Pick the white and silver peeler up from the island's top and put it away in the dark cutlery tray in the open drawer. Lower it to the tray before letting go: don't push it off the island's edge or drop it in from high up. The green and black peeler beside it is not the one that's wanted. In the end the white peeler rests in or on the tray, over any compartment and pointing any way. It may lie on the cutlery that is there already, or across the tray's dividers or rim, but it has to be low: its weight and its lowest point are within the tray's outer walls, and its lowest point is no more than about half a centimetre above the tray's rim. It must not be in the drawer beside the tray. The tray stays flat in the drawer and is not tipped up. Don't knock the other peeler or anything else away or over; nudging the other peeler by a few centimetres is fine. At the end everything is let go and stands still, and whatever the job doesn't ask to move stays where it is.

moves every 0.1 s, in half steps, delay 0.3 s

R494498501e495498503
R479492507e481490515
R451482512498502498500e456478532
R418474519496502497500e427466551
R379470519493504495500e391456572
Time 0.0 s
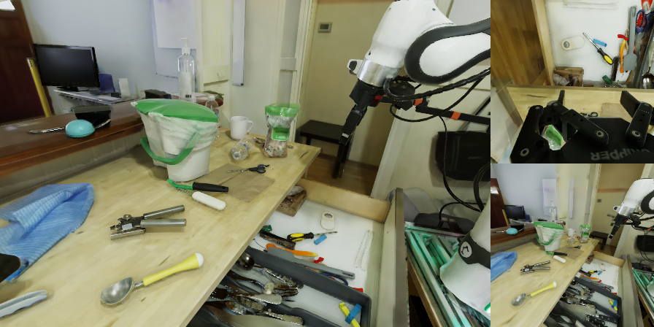C527 R574565420488597522447512416089e676474337

R344476515489506492500e357454586
R312486508487506490500e324458597
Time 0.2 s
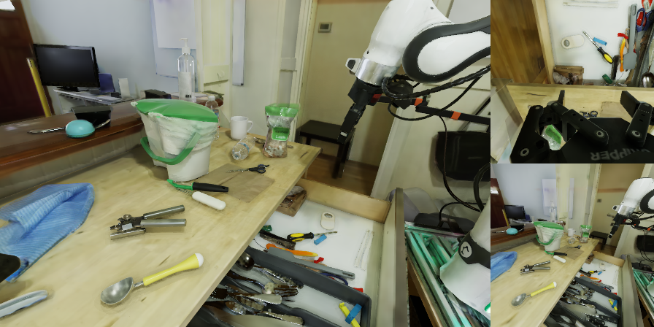C527 R572563421488597522447513416089e674473338

R286502496486506488500e297470601
R266522481484504485500e278490598
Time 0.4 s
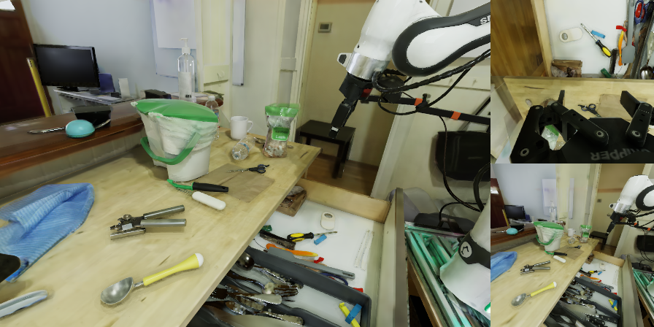C527 R564560422487597522447512416089e669471342

R255544463484504485500e267512590
R254564444482502485500e262536579
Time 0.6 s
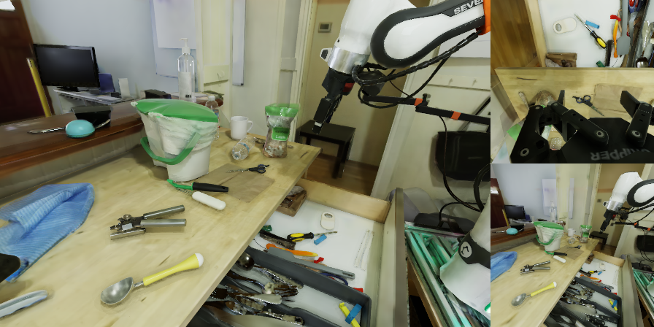C527 R552558422488597520447510416089e658468348

R259580425480502487500e271558567
R275592413480502487500e283576552
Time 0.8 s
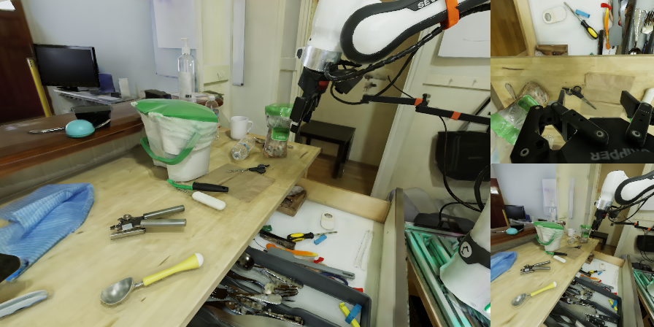C527 R535559420490598517447509416089e645467354

R298596407482502487500e304588537
R326596407483504489500e328592523
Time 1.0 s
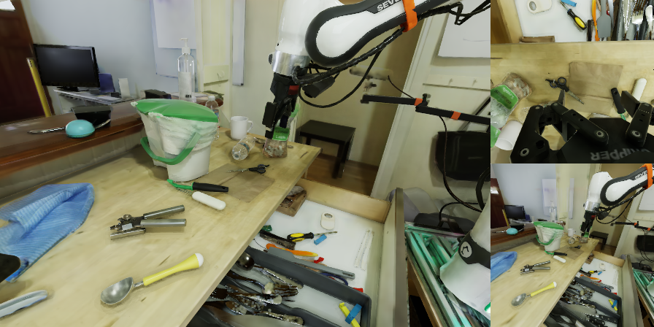C527 R518564415492599513448507415089e629468359

R358586414485504490500e358588514
R392570428487504492500e389578509
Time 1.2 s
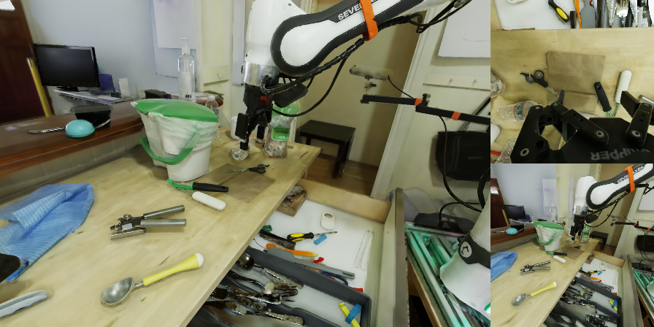C527 R502570407494599509449505414089e615473362

R427546450489504492500e424558506
R458522473493504495500e455536505
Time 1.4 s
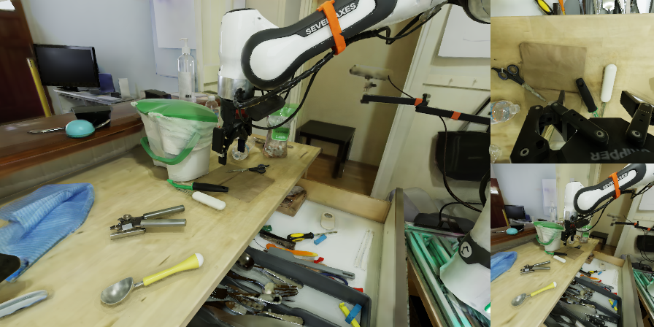C527 R490578400496600505449503414089e603478364

R480504489494504497500
R493496495494504497500
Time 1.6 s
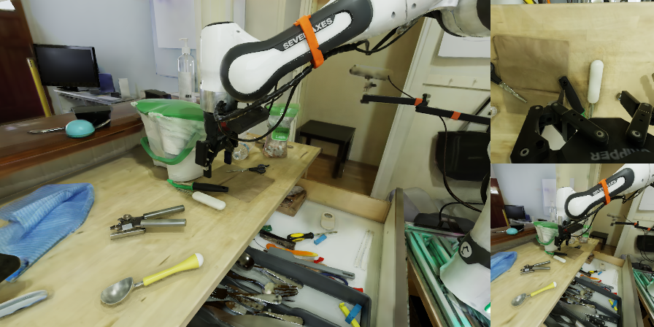C527 R482584394498600503449501414089e595484364

R499494494494504497500
R501496494496504497500
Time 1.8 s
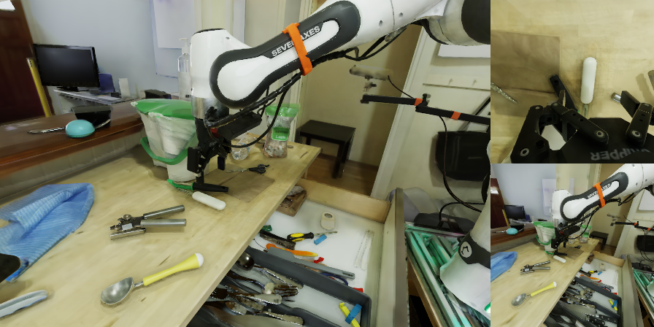C527 R479586393498600502449501414089e592486364

R503498494496504497500
R503500496
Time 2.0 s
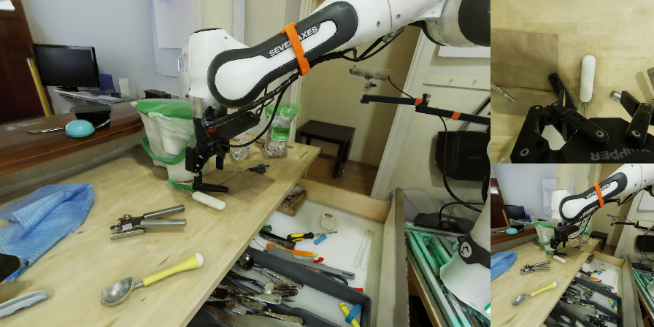C527 R478586393498600502449501414089e591487365

hold
hold
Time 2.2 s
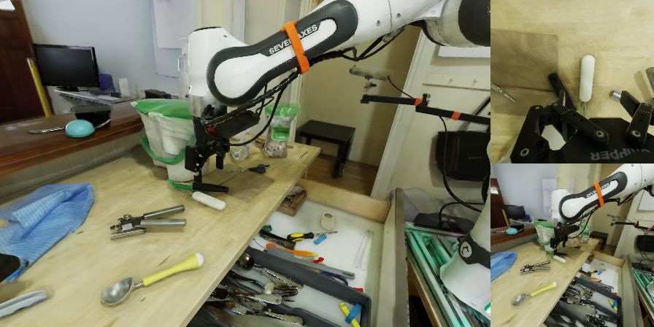C527 R478586392499600501449500414089e591487365

hold
hold
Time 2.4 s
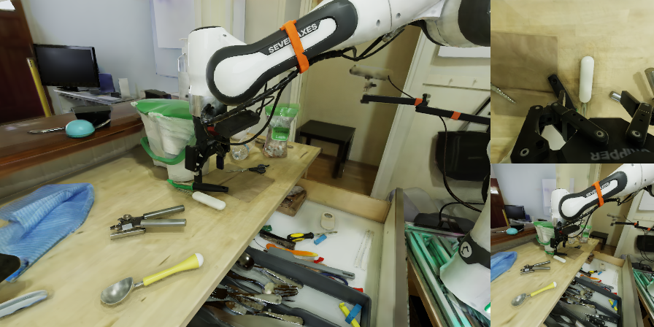C527 R478585392499600501448500414089e591487365

hold
hold
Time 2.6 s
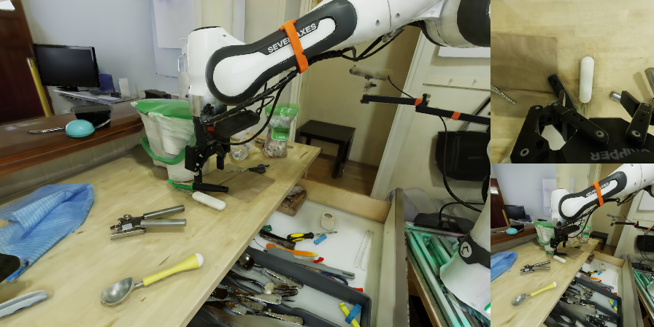C527 R478586392499600500448500415089e591487365

hold
R500528500500500500463
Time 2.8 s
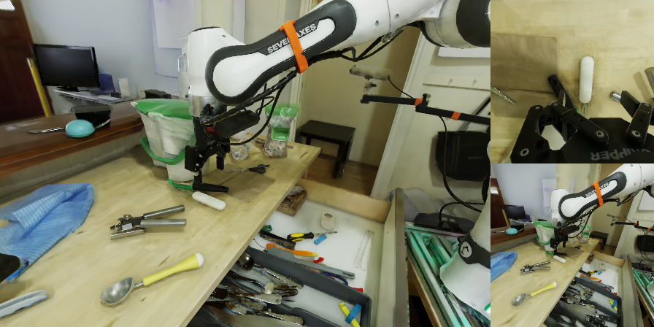C527 R478586392499600500448500415089e591487365

R500552500500498500463
R500554500500498500467
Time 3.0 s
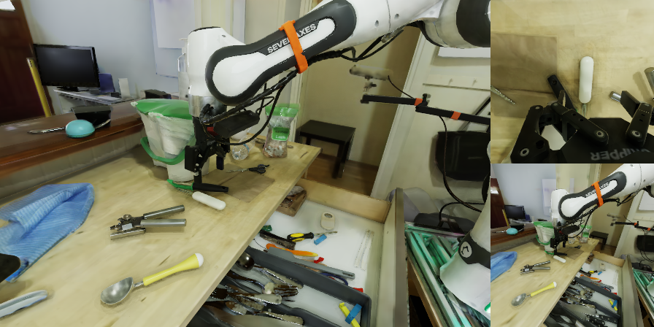C527 R478586392499600500448500415089e591487365

R496560501500498502477
R495556503502498502488
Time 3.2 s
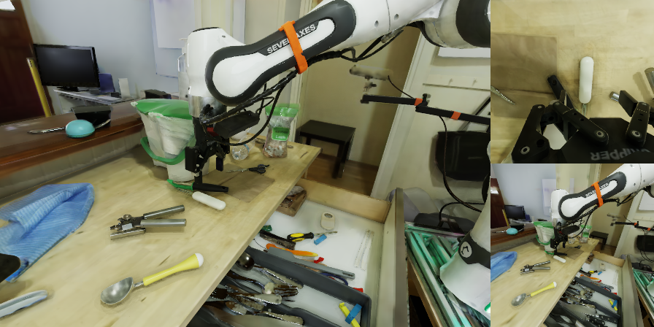C527 R478587392500600500448500415080e591488365

R495552503
R498546502
